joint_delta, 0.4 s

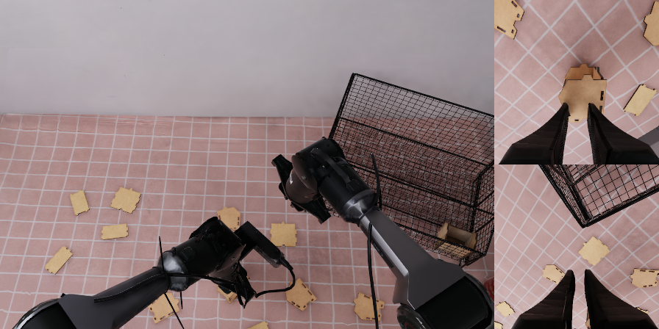R joints 29 108 -93 -2 69 83, 363 -87 153, 15 9 -98, -77 -62 -17, 12. L joints -48 103 -69 -3 59 -2, 226 45 79, 0 0 -100, -70 -71 0, 20. Camera 18 8 939, 47 0 -88, 0 -100 1

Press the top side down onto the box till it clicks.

R500500500500500500499 L495540527506482492499
